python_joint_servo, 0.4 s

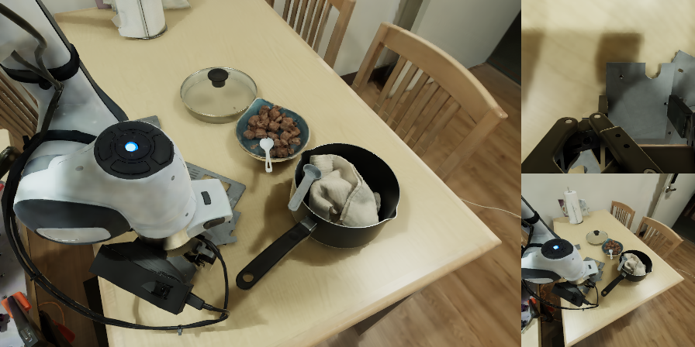R joints -39 29 14 -153 -9 180 -60, 363 -119 14, 3 10 -99, -69 72 6, 59. Camera 372 -392 586, 27 55 -79, 92 -40 4
arm.servo_j([-0.676, 0.501, 0.236, -2.668, -0.159, 3.141, -1.049])
arm.gripper.move(0.059)

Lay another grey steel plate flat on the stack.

arm.servo_j([-0.712, 0.347, 0.339, -2.742, -0.081, 3.067, -0.991])
arm.gripper.move(0.046)
